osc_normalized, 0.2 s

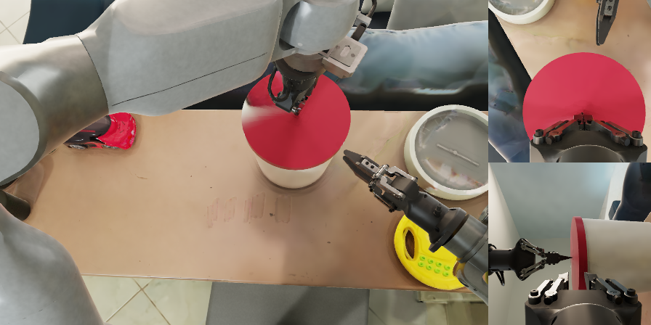R 390 -63 212, 54 84 -7, -4 -6 -100, 26. L 460 34 216, 1 0 -100, -92 39 -1, 0. Camera 156 19 876, 29 13 -95, 15 -98 -9

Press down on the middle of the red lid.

[-0.008, -0.011, 0.027, 0.000, 0.000, 0.000, 0.39, 0.004, -0.005, 0.043, -0.003, -0.009, 0.001, 0.70]
